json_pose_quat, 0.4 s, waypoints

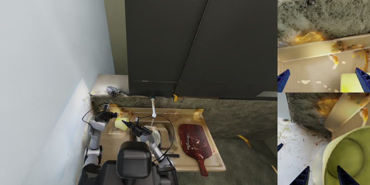R 488 100 124, 63 76 -14, 10 -25 -96, 43. L 537 221 225, 81 -11 -57, -14 -99 -2, 103. Camera -48 -28 1138, 68 -2 -73, 1 -100 3
{"right": {"position": [0.488, 0.100, 0.124], "rotation": [0.587, -0.734, 0.169, -0.296], "gripper": 0.043}, "left": {"position": [0.537, 0.221, 0.225], "rotation": [0.027, 0.884, -0.067, 0.463], "gripper": 0.103}}

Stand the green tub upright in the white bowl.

{"right": {"position": [0.489, 0.103, 0.124], "rotation": [0.586, -0.736, 0.165, -0.296], "gripper": 0.000}}
